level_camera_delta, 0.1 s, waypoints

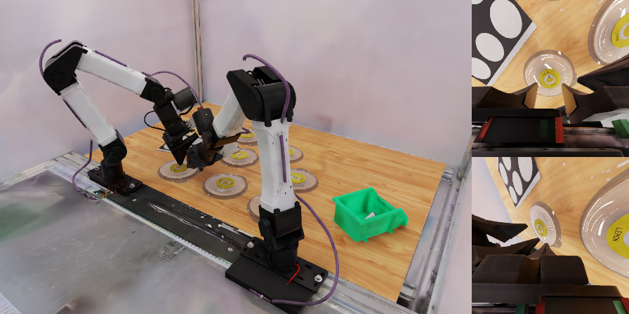R -144 566 967, -29 69 66, 47 70 -53, 0. L -191 566 1022, 34 93 16, 43 -1 -90, 57. Camera 621, 0 49 87, 100 0 0

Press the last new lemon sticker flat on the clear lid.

R483503528504500503501 L508505505498498504483
